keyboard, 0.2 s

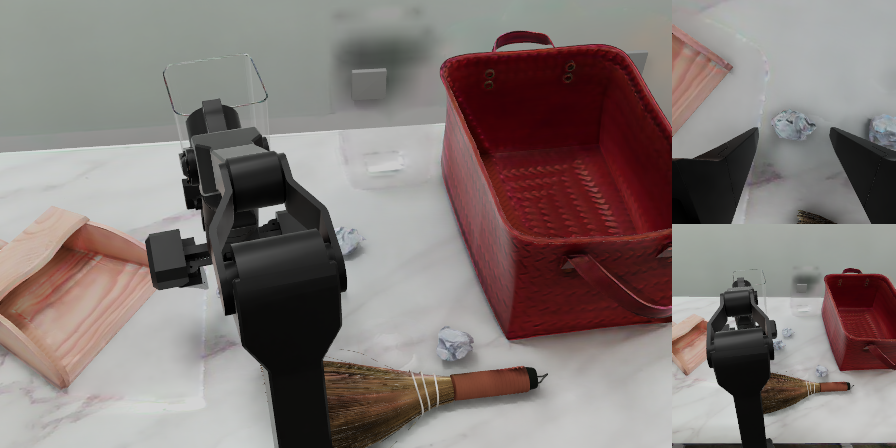R -120 712 695, -8 95 30, 97 0 26, 65. Camera 762, 0 67 74, 100 0 0

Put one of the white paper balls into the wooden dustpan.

> f10 w2 z3
